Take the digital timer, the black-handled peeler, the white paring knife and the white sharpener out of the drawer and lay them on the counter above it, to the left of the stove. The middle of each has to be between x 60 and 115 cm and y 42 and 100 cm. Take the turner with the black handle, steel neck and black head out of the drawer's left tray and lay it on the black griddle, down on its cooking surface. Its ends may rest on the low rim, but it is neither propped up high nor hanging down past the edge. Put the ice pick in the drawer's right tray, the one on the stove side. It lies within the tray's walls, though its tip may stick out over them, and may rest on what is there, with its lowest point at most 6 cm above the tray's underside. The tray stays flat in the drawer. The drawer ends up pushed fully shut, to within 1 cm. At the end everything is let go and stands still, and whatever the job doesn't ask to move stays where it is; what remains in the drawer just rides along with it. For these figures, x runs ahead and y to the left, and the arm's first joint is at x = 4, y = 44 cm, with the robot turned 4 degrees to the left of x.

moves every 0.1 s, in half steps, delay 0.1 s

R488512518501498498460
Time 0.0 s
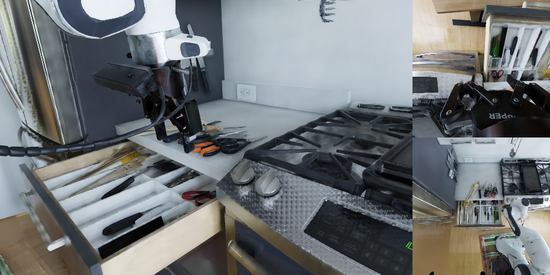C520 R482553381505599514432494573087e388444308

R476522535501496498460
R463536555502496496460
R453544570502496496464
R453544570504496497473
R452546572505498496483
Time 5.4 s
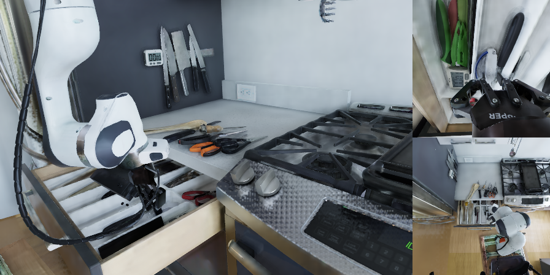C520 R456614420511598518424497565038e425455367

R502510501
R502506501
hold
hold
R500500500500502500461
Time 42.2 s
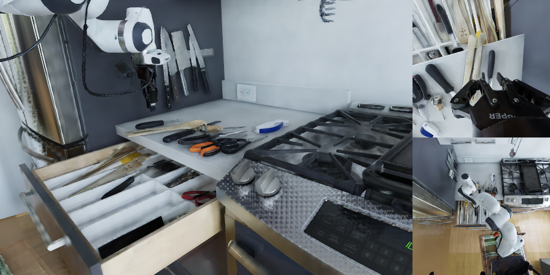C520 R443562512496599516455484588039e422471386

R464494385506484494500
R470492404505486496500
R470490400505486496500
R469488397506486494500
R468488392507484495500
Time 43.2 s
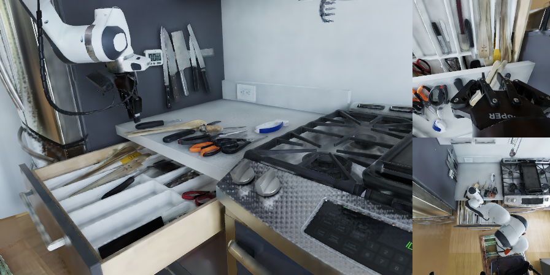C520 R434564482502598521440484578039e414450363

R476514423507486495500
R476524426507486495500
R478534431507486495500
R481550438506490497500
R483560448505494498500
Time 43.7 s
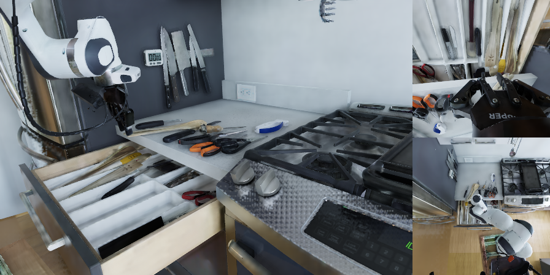C520 R430571468504597525433484572039e410447355

R489556462
R492564477
R496574491
R499574502
R503580511
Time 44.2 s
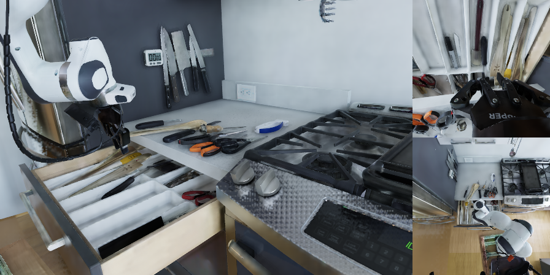C520 R427583460504596526431483570039e411447357

R505576516
R503568520
R502558522
R501540523
R504530527
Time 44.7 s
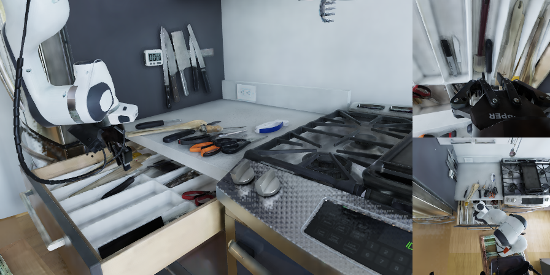C520 R427596458503596526431483570039e415452365

R505524528
R505522528
R505522528
R505524528
R505524528
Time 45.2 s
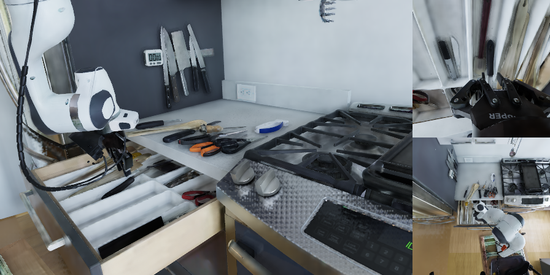C520 R427601458503596526431483570039e415454369

R506524526
R506518526
R506512526
R506506526
R506502526
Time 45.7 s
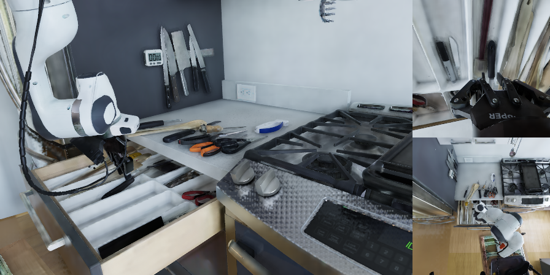C520 R427604458503596526431483570039e416456372

R505502523
R503504515
R502504505
hold
hold
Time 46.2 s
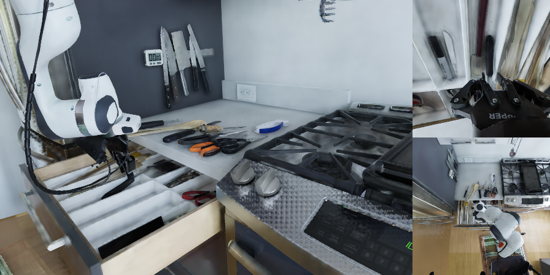C520 R428604462504596527431482570039e416457373

R500498496
R500496496
R500496496
R500496496
R500496496
R500496496
R499496497
R499496497
R504506500
R508516502
R508516502
R508524502
R507528504
R505528507
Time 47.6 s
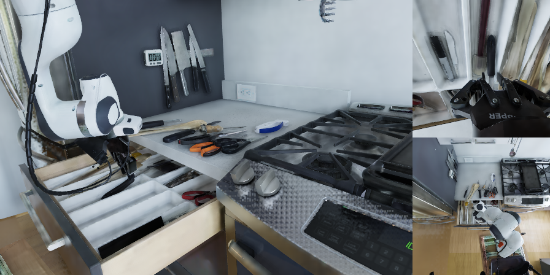C520 R429605461504596526432483571039e416458374

R504528509
R502530513
R502526513
R501528514
R500530513
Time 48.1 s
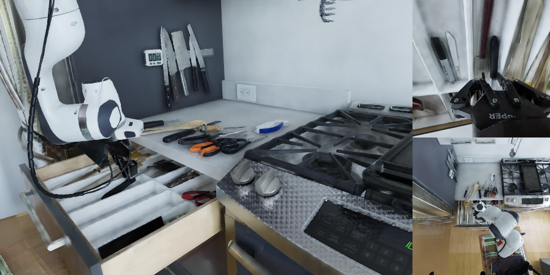C520 R429608460504597525432484571039e417459376

R500526513
R500522513
R499516515
R501514514
R501512512
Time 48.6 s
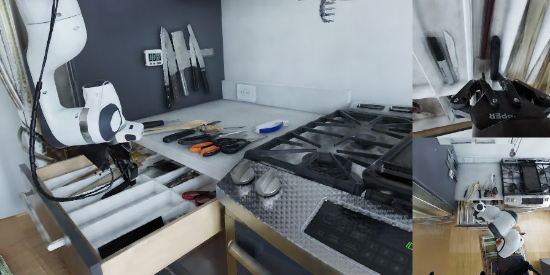C520 R429610460504597526432484571039e417461378

R501508507
R501506503
R500506500
R501506498
R501506498
R501506498
R501506498
R501506498
R501506498
R501506498
R501506498
R505506491
R509504484
R511504476
R513504471
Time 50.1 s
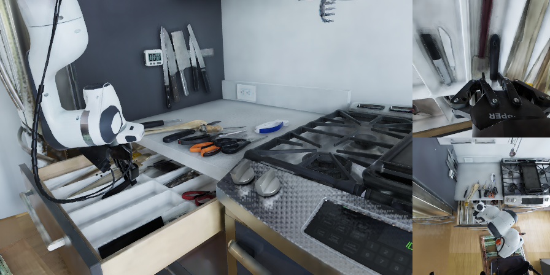C520 R429611462504596528431482571039e417462379

R514504469
R516502466
R517502459
R516502458
R513498459
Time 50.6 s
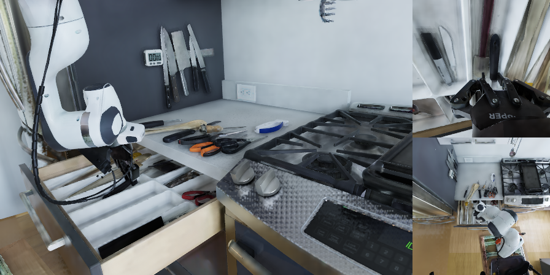C520 R430611462504596529431482570039e417462379

R510496460
R508492461493500501500
R508488461493500501500
R508488461493500501500
R505490462493500501500
R504490463493500501500
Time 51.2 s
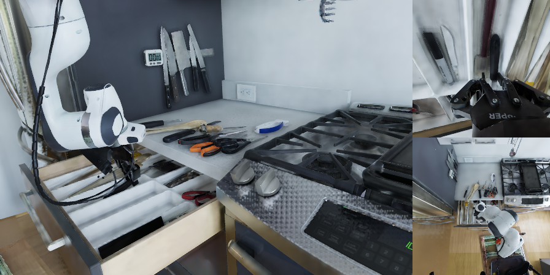C520 R431611461504596529431481570039e418462378

R504490463495498502500
R502490467
R499490472
R497488480
R496488491
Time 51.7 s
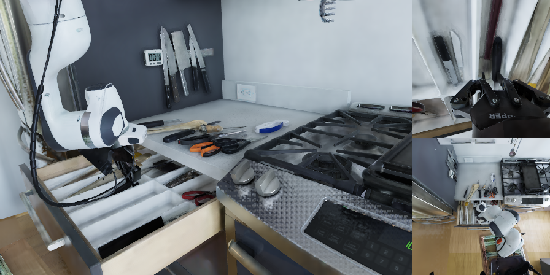C520 R432611457503596527431482570039e419460377

R497490496
R502490501
R503492504
R504496505
R503498504
